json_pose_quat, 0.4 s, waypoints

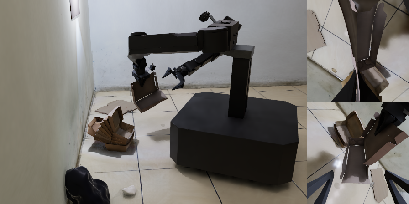R 343 -155 330, 65 56 -52, 74 -28 61, 99. L 477 -44 334, 5 -29 -95, -85 49 -20, 1. Camera -285 1665 903, 35 -87 -34, -93 -37 0
{"right": {"position": [0.343, -0.155, 0.330], "rotation": [0.020, 0.634, 0.598, 0.490], "gripper": 0.099}, "left": {"position": [0.477, -0.044, 0.334], "rotation": [0.050, 0.484, -0.862, 0.143], "gripper": 0.001}}

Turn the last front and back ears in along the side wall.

{"right": {"position": [0.370, -0.160, 0.297], "rotation": [0.005, 0.660, 0.576, 0.482], "gripper": 0.100}, "left": {"gripper": 0.000}}
